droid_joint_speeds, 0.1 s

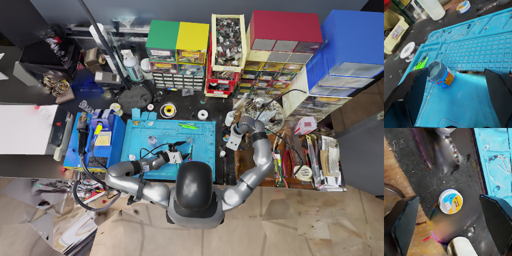R joints -99 -61 95 37 29 -65 81, 289 -150 48, -13 25 -96, 33 92 19, 59. L joints -95 93 -124 -38 -32 -18 18, 236 55 42, 52 -79 -32, -79 -30 -53, 57. Camera -30 11 1007, 36 2 -93, 5 -100 0

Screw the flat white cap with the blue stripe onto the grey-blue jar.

[-0.18, 0.32, -0.03, 0.07, -0.52, -0.14, 0.04, 0.26, 0.55, -0.29, -0.08, -0.19, -0.74, -0.42, 0.92, 0.29]
